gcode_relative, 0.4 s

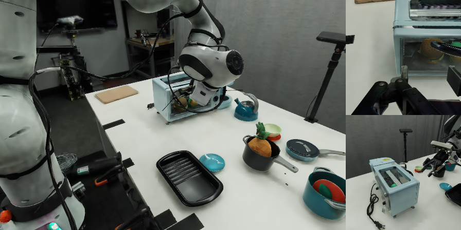R 569 190 205, 10 81 -57, 99 -11 2, 57. Camera 101 -452 554, 45 74 -50, 84 -54 -4

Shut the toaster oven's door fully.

G91 G1 X-0.4 Y0.8 Z-1.0 A0.1 B-0.1 C0.0 S83.4
